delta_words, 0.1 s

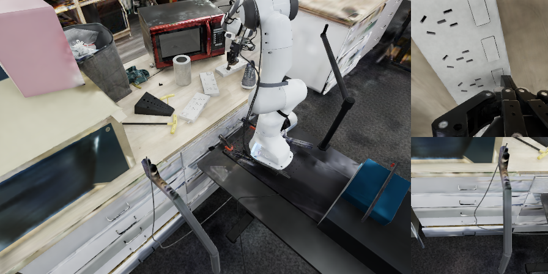R 146 877 1328, -28 94 -18, 34 -8 -94, 0. Camera 921, 0 76 65, 100 0 0

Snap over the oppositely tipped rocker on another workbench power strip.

R down 19 away 6 tipaway 1 ccw 1
